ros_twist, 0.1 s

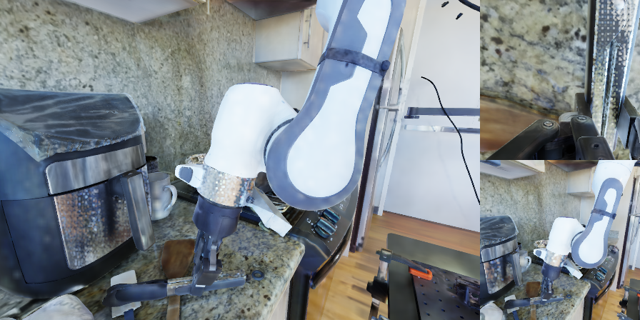R 495 220 28, 19 19 -96, -69 72 0, 23. Camera 269 446 334, 51 -82 -25, -85 -53 1

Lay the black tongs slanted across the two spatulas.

twist: {linear: {x: 0.002, y: 0.001, z: -0.007}, angular: {x: 0.00, y: 0.00, z: 0.00}}
gripper: {position: 0.000}
